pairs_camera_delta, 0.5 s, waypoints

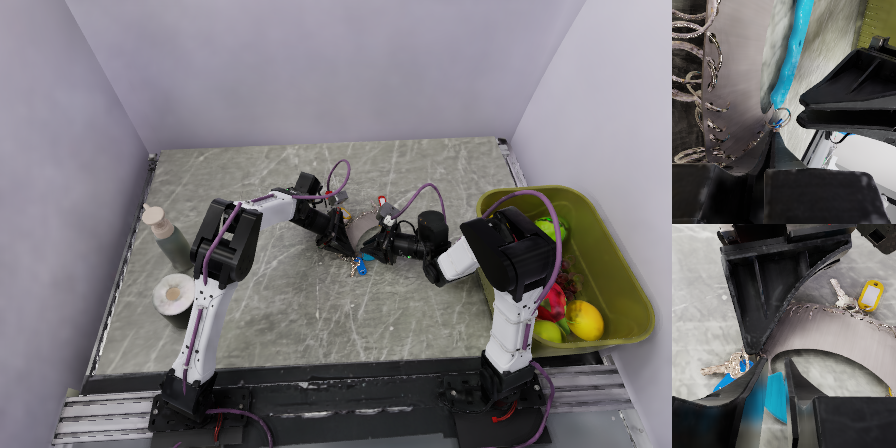R 76 57 971, -89 -15 43, 38 -77 52, 14. L 38 70 988, 85 41 33, 49 -39 -78, 2. Camera 881, -2 -57 -82

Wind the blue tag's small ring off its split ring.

R: position x=-5 y=+12 z=+4 rotation rx=-11.7 ry=+20.6 rz=-14.4 grip=-1 | L: position x=+1 y=-2 z=+0 rotation rx=+0.5 ry=+0.9 rz=-0.3 grip=-2
